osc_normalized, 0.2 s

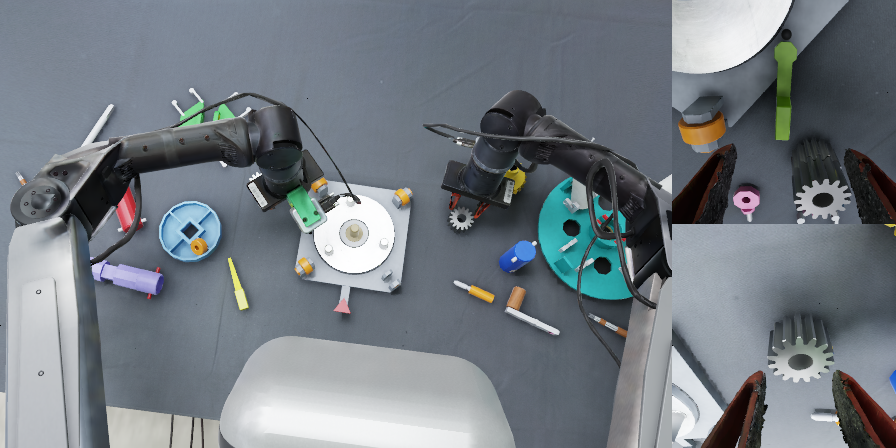R 469 -160 56, -25 6 -97, -22 -98 0, 33. L 460 134 74, -1 1 -100, -62 78 1, 56. Camera 159 23 1027, 26 3 -96, 10 -99 0

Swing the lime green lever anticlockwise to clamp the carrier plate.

[0.000, 0.000, 0.000, 0.000, 0.000, 0.000, 0.16, 0.005, 0.001, 0.003, 0.000, 0.000, 0.000, -0.38]
